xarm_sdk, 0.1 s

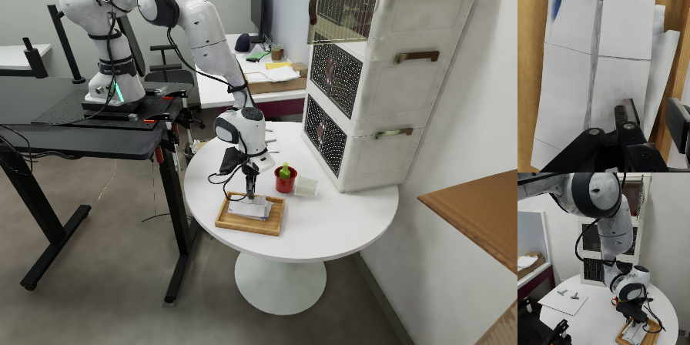R 527 -255 56, -1 0 -100, 2 100 0, 27. Camera 607 -1105 830, -5 78 -62, 100 7 1
arm.set_servo_cartesian([526.8, -254.8, 56.2, 179.7, -0.4, 178.9])
arm.set_gripper_position(264)

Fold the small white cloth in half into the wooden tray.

arm.set_servo_cartesian([529.9, -258.4, 54.2, 179.7, -0.4, 180.0])
arm.set_gripper_position(272)
